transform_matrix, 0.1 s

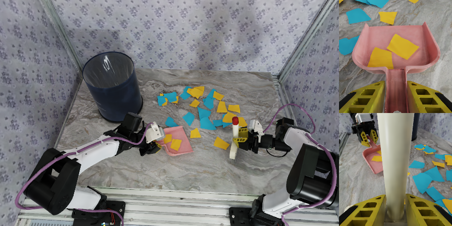R 282 -233 130, 29 90 -32, 95 -31 -2, 23. L 263 91 71, 24 -66 -71, -93 -37 3, 25. Camera -105 16 884, 55 3 -84, 5 -100 -1
right matrix: 0.118 0.951 0.285 0.282 0.302 -0.308 0.902 -0.233 0.946 -0.020 -0.324 0.130; gripper: 0.023
left matrix: 0.276 -0.931 0.240 0.263 -0.655 -0.365 -0.662 0.091 0.704 0.025 -0.710 0.071; gripper: 0.025

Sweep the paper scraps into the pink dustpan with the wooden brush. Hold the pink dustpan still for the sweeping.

right matrix: 0.119 0.951 0.285 0.282 0.302 -0.308 0.902 -0.233 0.946 -0.021 -0.324 0.130; gripper: 0.000
left matrix: 0.250 -0.935 0.251 0.265 -0.632 -0.354 -0.690 0.087 0.734 0.014 -0.679 0.078; gripper: 0.000
